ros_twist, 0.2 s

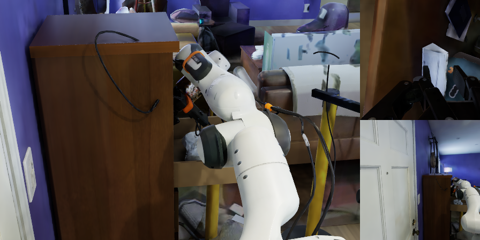R 702 403 57, -21 70 -68, -39 58 72, 37. Camera -639 126 749, 89 11 -44, 12 -99 0

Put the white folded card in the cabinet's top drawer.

twist: {linear: {x: -0.001, y: 0.027, z: -0.011}, angular: {x: 0.00, y: 0.00, z: 0.00}}
gripper: {position: 0.038}
